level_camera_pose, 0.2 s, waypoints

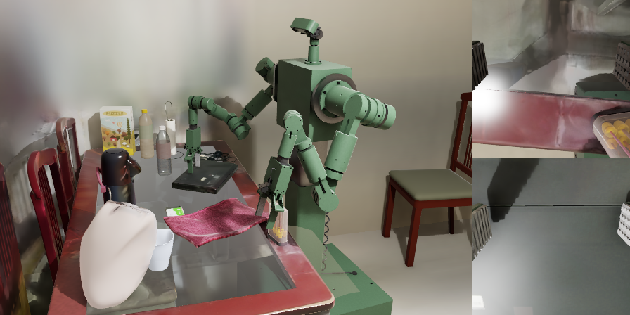R -208 841 2128, -1 100 -2, 31 3 95, 85. L 90 725 1366, -26 96 -9, -32 0 95, 85. Camera 878, 0 34 94, 100 0 0
R448710782499600498531503595085 L523681591474596491468500595085

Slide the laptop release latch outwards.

R448711782499600498530503595085
